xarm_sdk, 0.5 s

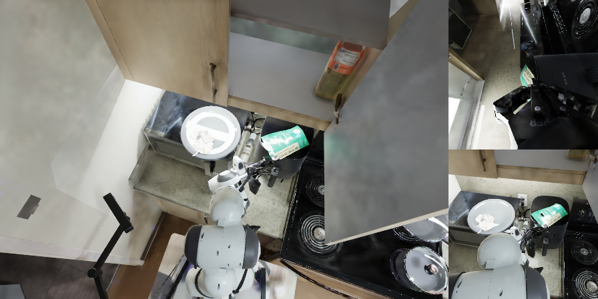R 567 -116 301, 66 -75 0, 0 0 -100, 1. Camera 17 -13 1474, 41 11 -91, 27 -96 0
arm.set_servo_cartesian([566.8, -116.4, 301.2, -89.8, -0.2, -138.6])
arm.set_gripper_position(10)

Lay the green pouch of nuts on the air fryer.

arm.set_servo_cartesian([566.7, -115.4, 298.9, -90.0, -0.2, -138.4])
arm.set_gripper_position(394)
